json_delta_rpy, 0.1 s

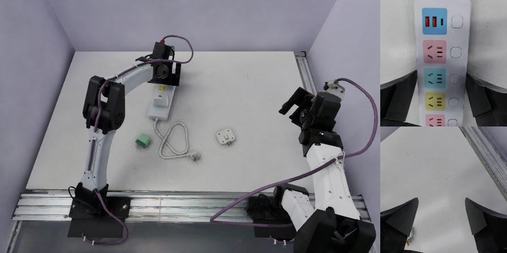R 297 -373 157, 84 -23 -50, -40 -87 -29, 87. L 542 108 27, 61 -9 -78, -15 -99 -1, 87. Camera -148 -24 836, 49 2 -87, 1 -100 -2

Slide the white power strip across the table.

{"left": {"grip": 0.53}}
